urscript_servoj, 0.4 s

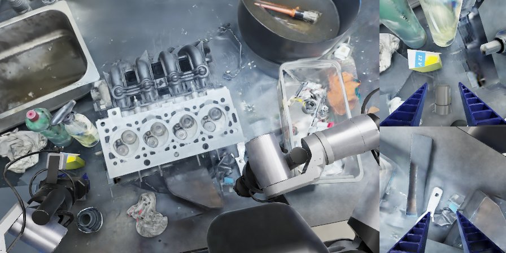R joints -104 -65 77 -138 80 -81 -18, 227 -122 117, -4 -7 -100, -44 90 -5, 47. L joints 111 100 95 -133 69 29 53, 353 374 99, 56 -8 -82, -21 -98 -5, 57. Camera 140 71 1034, 30 -6 -95, -20 -98 0
servoj([-1.8118, -1.1317, 1.3443, -2.4141, 1.3999, -1.4183, -0.3226]) # right
rq_move(140) # right
servoj([1.9305, 1.7391, 1.6543, -2.3134, 1.2084, 0.5130, 0.9269]) # left
rq_move(116) # left

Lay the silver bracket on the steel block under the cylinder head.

servoj([-1.4575, -1.1042, 1.3108, -2.3046, 1.7839, -1.3952, -0.1690]) # right
rq_move(141) # right
rq_move(112) # left
